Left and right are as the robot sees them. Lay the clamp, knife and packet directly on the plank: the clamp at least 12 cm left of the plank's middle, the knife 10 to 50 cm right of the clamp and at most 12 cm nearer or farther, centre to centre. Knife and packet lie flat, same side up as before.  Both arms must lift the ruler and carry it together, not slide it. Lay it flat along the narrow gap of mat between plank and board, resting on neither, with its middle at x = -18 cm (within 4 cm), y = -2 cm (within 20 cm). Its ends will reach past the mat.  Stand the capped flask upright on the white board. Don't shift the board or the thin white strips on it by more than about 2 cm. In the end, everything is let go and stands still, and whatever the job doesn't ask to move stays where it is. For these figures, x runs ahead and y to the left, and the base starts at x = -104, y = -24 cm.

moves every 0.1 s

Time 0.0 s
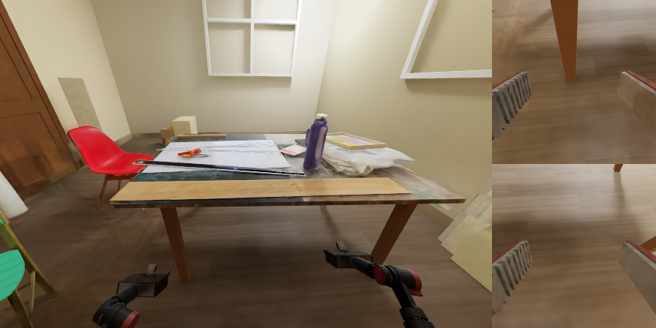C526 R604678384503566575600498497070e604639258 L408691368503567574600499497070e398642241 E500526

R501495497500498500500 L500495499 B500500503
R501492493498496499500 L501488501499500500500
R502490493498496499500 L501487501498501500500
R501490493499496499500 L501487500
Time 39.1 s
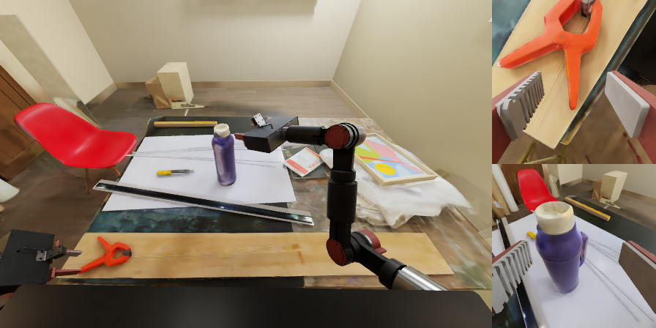C547 R499584368436541565571500570070e560611281 L372644282533593519552499415050e368626227 E500547

R503498499
R504498499
R503499500
R502499500
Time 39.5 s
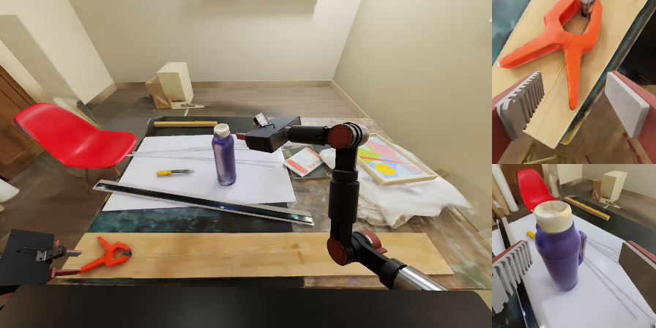C547 R500584367436541565571500570070e561611281 L372644282533593519552499415050e368626227 E500547

R503499500
R504499500
R504499500
R504498500
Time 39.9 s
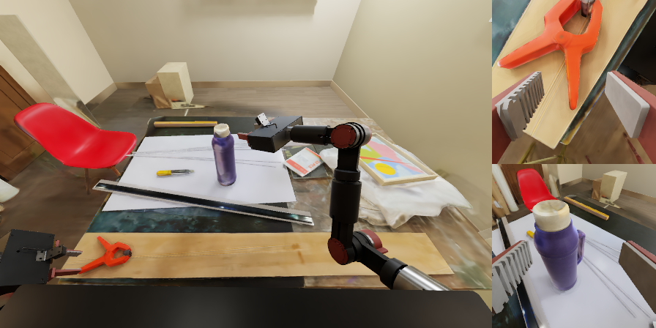C547 R502584367436541565571500570070e562611281 L372644282533593519552499415050e368626227 E500547

R504498500
R503499500
hold
hold
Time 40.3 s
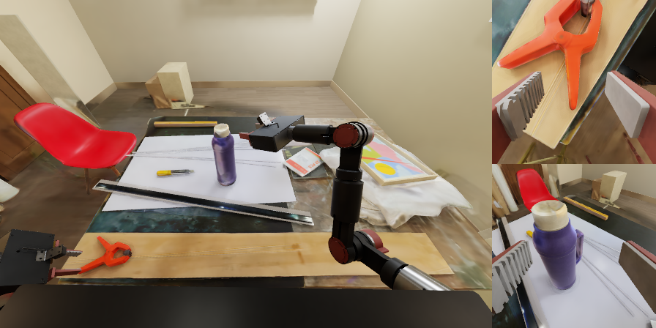C547 R503583367436541565571500570070e562611282 L372644282533593519552499415050e368626227 E500547

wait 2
L501500503e500500502
L503501511501502498500e499500508
L504501521502505496500e497500516
L507501531503507495500e496499524
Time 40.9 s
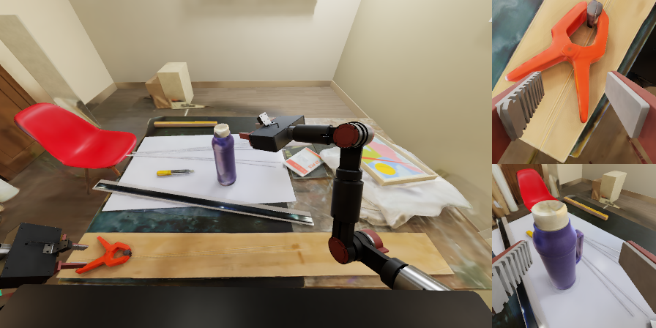C547 R503583367436541565571500570070e562611282 L374645288537591518548498412050e367626232 E500547

L510501539503509495500e495498530
L512501545503512495500e493496536
L513501550503513495500e493493541
L515500554503513496500e493490545
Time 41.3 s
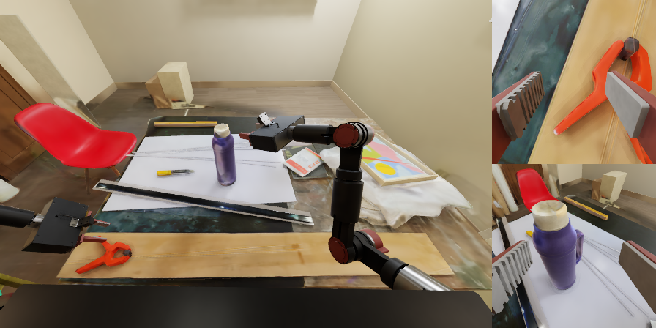C547 R503583367436541565571500570070e562611282 L380646308548587514531498405050e365623248 E500547

L515500553502514498500e493486546
L514499553502514501500e493481548
L513499551501515504500e493477547
L508498549501514506500e493473546
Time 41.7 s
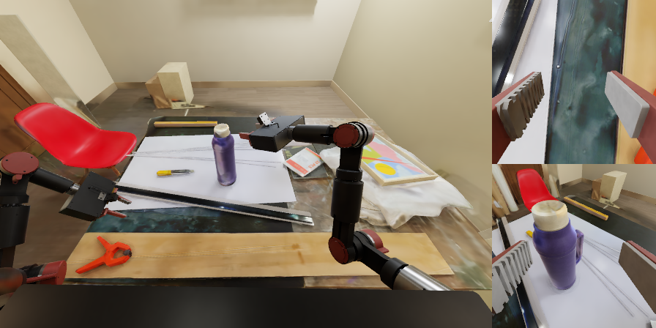C547 R503583367436541565571500570070e562611282 L386647330548588505509500400050e362615268 E500547

L503499544501513508500e494471542
L498498540500512509500e495469539
L493498535500511511500e496468535
L487498530500509512500e496469529
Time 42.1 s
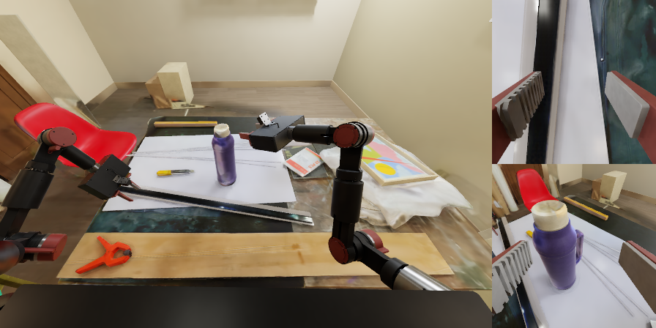C547 R503583367436541565571500570070e562611282 L385647346534594498491501400050e360603284 E500547

L483495527501508511500e497470525
L483495521500507511500e498474520
L484495517500504509500e498478515
L486495512501503507500e498484510
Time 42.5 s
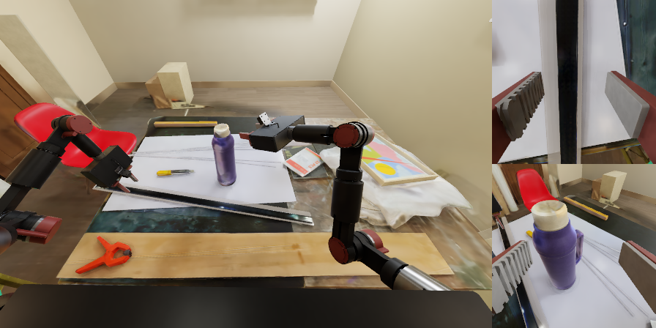C547 R503583367436541565571500570070e562611282 L378645354520598496483499402050e360593292 E500547

L491496506501502504500e499491505
L497498503e500496502
hold
hold
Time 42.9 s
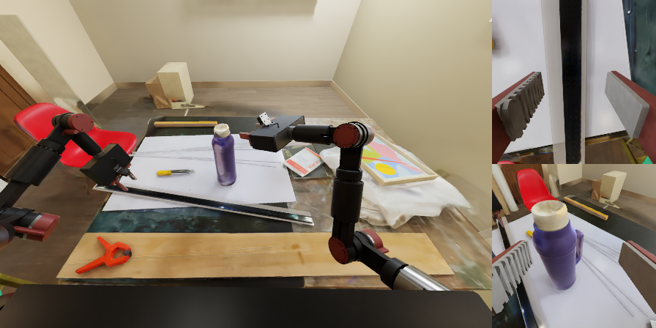C547 R503583367436541565571500570070e563611282 L377645356518598496482500402050e359591293 E500547

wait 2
R501506496499498498500e505501502
R505524487498493490500e519504507
R515549475497487480500e536506512
R530571464493483472500e552507514
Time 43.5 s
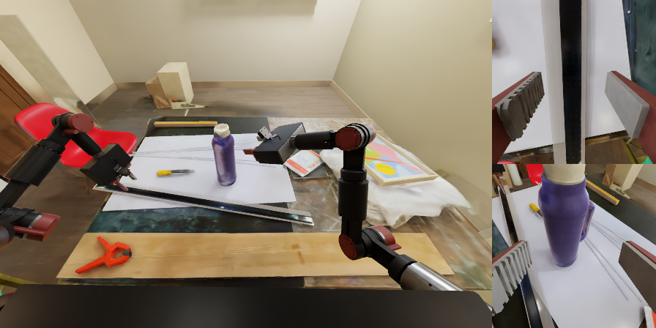C547 R507599359438558553559490580070e574613285 L377645356518598496481500402050e359591293 E500547

R551587456488481466500e562504514
R572592449484480464500e568501510
R589585445481483465500e568499504
R591566447481486470500e560496499
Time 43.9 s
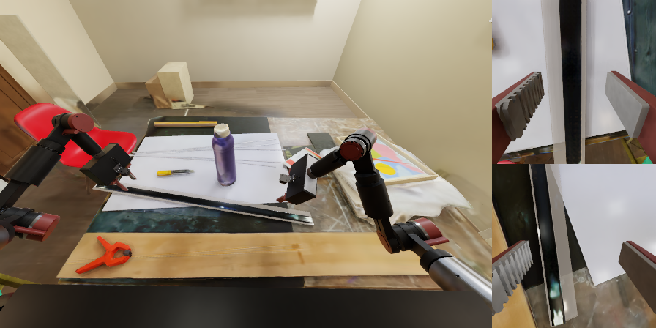C547 R538636335467592519528490596070e600614288 L377645356518598496481500402050e359591293 E500547

R578544456483490477500e547495497
R549523472489495487500e528496497
R519508490496498495500e511498498
R503501499
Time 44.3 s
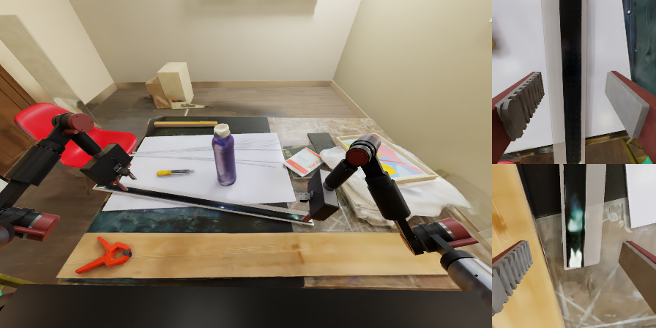C547 R555645325483598504520500598070e612612286 L377645356518598496481500402050e359591293 E500547

hold
hold
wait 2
R500505500500500500494 L500505500
R499510500500500500494 L500510501
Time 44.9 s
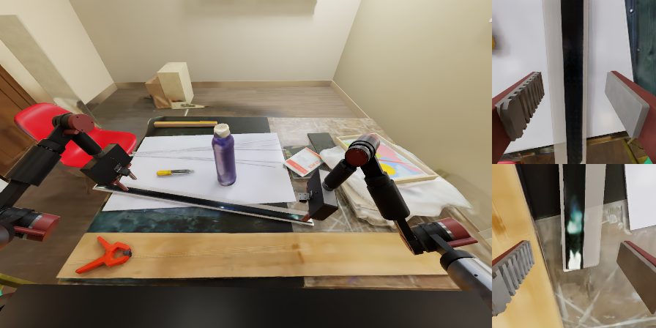C547 R555646325483598504519499598066e612613286 L376646356518598497482500402050e359591293 E500547

R498512501500500501488 L500512501
R498512501500500501490 L500512501
R499512500500500500489 L500512500
R499512500500500500492 L500512500499500500500
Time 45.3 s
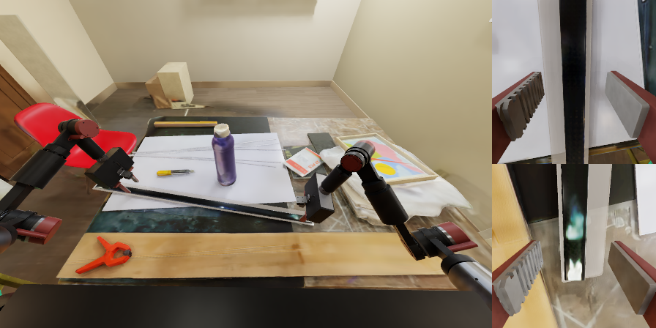C547 R554652325482598504519500598051e612615284 L376651356518598496482500402050e360593292 E500547

R500512500500500500494 L500512500
R500511500 L501511500
R500506500 L501507500
R500506500 L500506500500500500494
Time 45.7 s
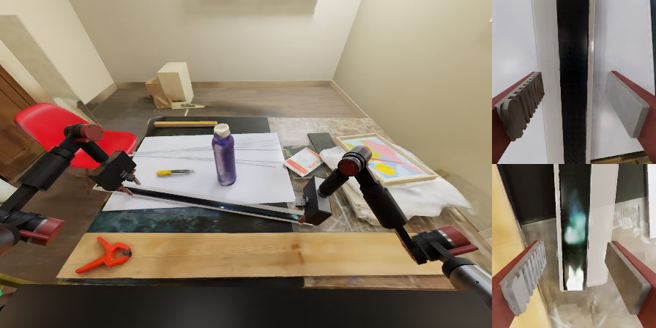C547 R554656325482598504519500598047e613616282 L376655357518598496482499402048e361594292 E500547

R500508500 L500508500500500500494
R500508500 L500508500
R500507500500500500494 L500507500
R500506500500500500494 L500506500
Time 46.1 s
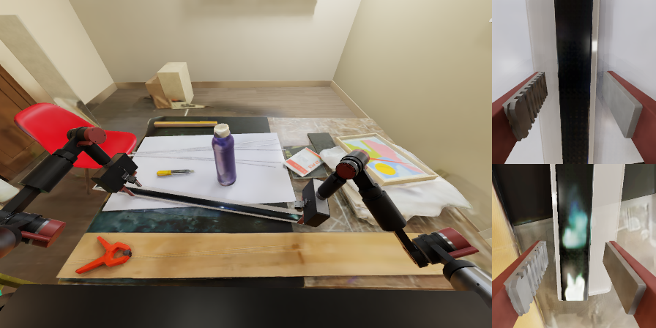C547 R554659325482598504519500598043e613617281 L376658357518598496482499402044e361595292 E500547

R500506500 L500506500
R500505500 L500505500
R501503500 L500503499
R500501500500500500494 L500501499500500500494
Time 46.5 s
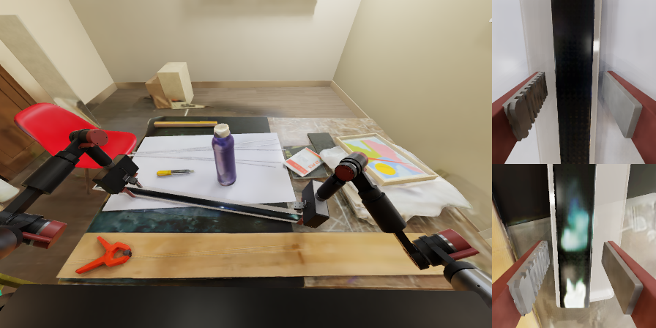C547 R554661325482598504519500598041e613618280 L376660357518598496482499402043e362596291 E500547

R500500500500500500494 L500500500500500500494
R500499500500500500488 L500500500500500500488
R500499500500500500488 L500500500500500500488
R500500500500500500488 L500499500500500500488
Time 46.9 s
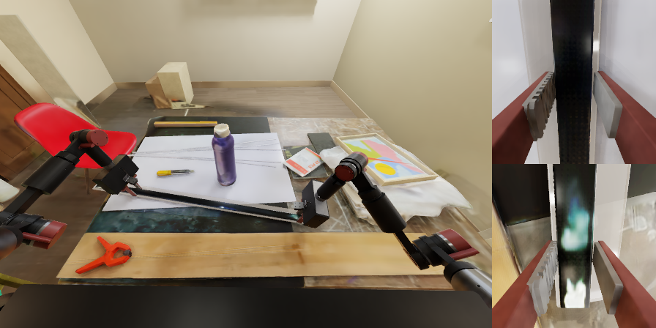C547 R554661325482598504519500598027e613618280 L376660357518598496482499402028e361596291 E500547

R500500500500500500488 L500499500500500500488
R500499500500500500488 L500500500500500500488
R500500500500500500494 L500500500500500500494
R500500500500500500494 L500500500500500500494
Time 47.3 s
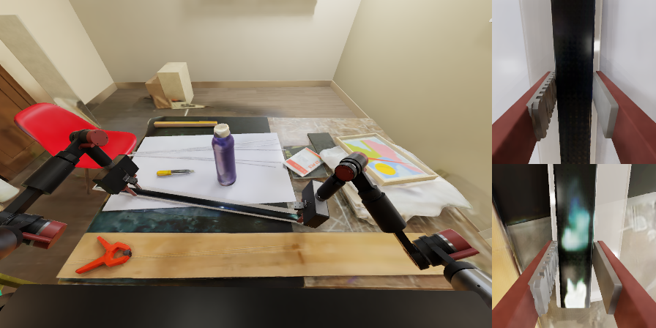C547 R554661325482598504519500598027e613618280 L376660357518598496482499402027e361596291 E500547

R500499500500501500494 L500500500500500500494
R500500500500500500504 L500500500500500500504
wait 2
R500495500 L500494500
R500490500 L500489500
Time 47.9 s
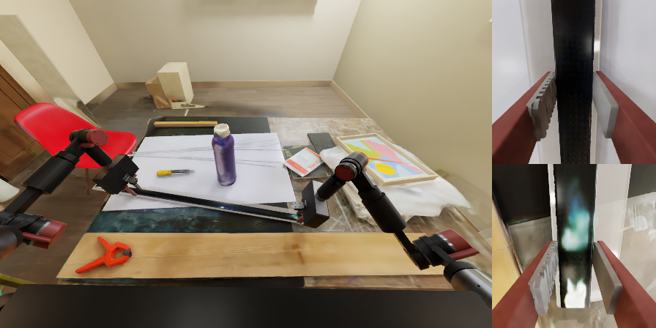C547 R554660325482598504519500598027e613618280 L376659356518598496482499402027e361595291 E500547

R500488500 L500488500
R500488500 L500488500
R500493500 L500494500
hold
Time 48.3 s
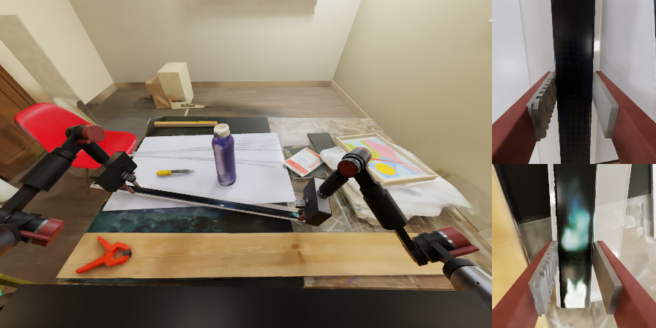C547 R554656325482598504519500598027e613616282 L377656356518598496482499402027e361594292 E500547

hold
hold
R500497501 L500497495
R500495502500499499500 L500494490500499500500
R500495501 L500494488500498500500
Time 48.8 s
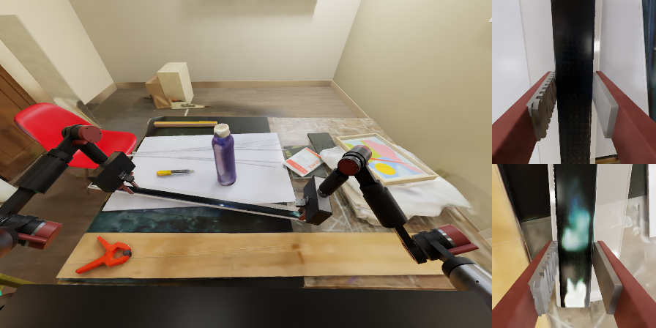C547 R554655325483598503517500598027e613616283 L376654354517598496483499401027e359595290 E500547

R501495500500499500500 L500496487
R501495501499499500500 L500497487500498500500
R501496501499498500500 L499497487500498500500
R501497501 L500498486499498500500
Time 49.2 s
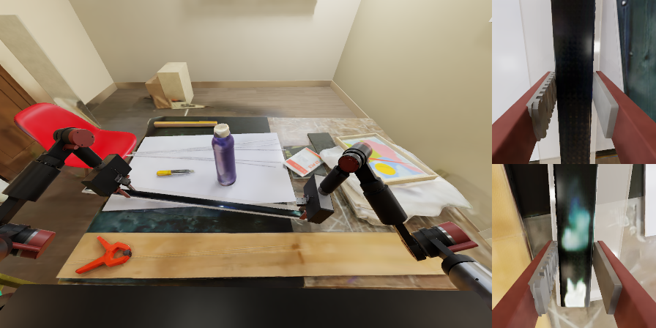C547 R555653325483599502514500599027e612615284 L376652349517598497486499401027e356598285 E500547

R500497500500499500500 L500498486
R500498500500498500500 L500498487500498500500
R501498501 L500499486
R501499501500498500500 L500500486500498500500
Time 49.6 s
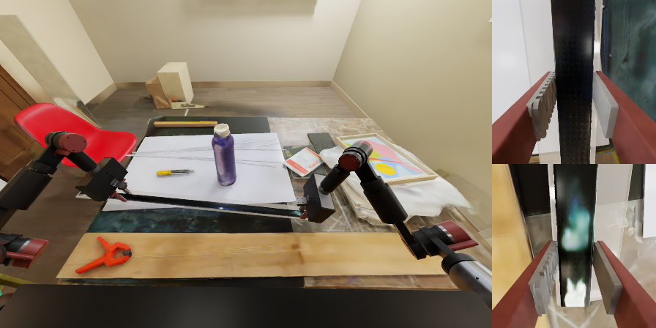C547 R555653325483599502511500599027e612614284 L375651343517599498489499401027e354600280 E500547

Re496503498 L500500487500497500500
R500500500500499500500e496503497 L500501486
R500500501500499500500 L500501486500498500500
R501500501500498500500 L500501486
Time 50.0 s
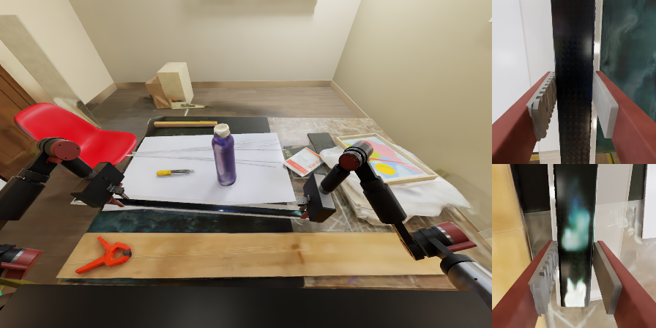C547 R555653325483599501508500600027e612615284 L375652337517599498493500400027e352602275 E500547

L500501486499498500500
R500500500500499500500 L500501486499498500500
R500500500500498500500 L500501487500498500500
R501500501 L500501486500498500500
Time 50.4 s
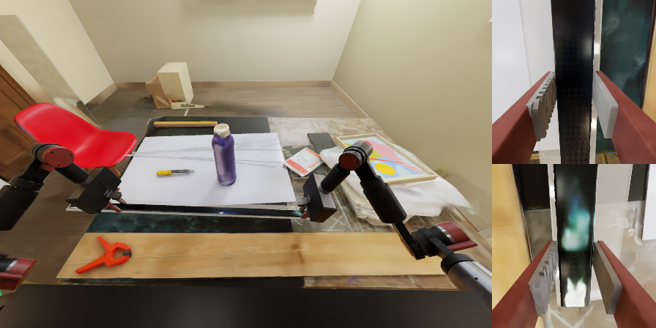C547 R556653325483599501505500600027e612614284 L375652332517599499496500400027e350604270 E500547

R501501501500498500500 L500501486500498499500
L501501486500498499500
R501500500500498500500 L501501486499498500500
R501501500500498500500e497503497 L500502487499498500500
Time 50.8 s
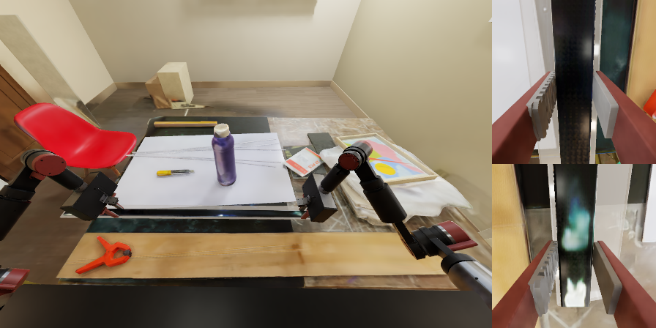C547 R556653326483599500502500600027e612614284 L375652326517598499499499400027e349606265 E500547

R501502501500498500500e496503497 L500502487
R501506500500498500500 L500506489500498500500
R501510500 L500510492
R501512501 L500512494
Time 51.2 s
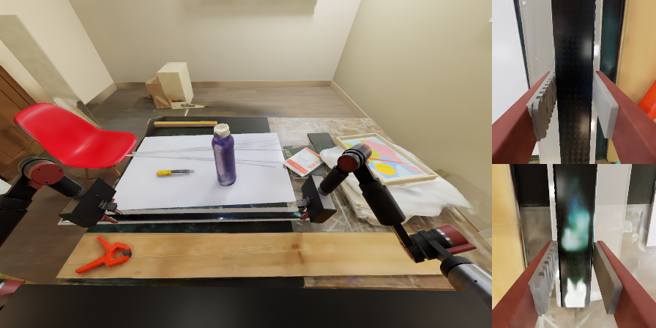C547 R555656326483598500500500600027e612616283 L375655322517598499501499400027e349608260 E500547

R500513500 L500513496
R501511500500499500500 L500511498
R501509500 L500509499
R500508500 L500508500
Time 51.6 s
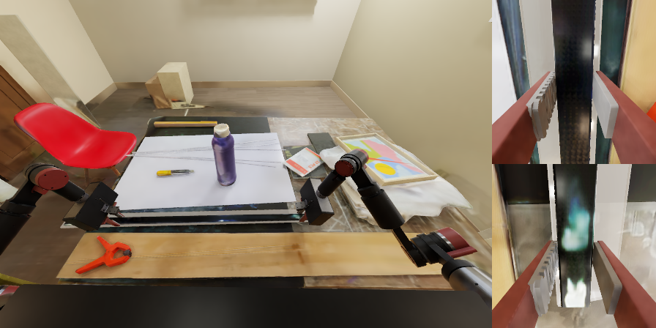C547 R555661326482598500499500600027e612617281 L375660321517598500502499400027e349610258 E500547

R501507500 L500507500
R501504500500499500523 L500503500500500500523
R501501500500499500523 L500501500500500500523
R501500500500498500515 L500500500500500500515
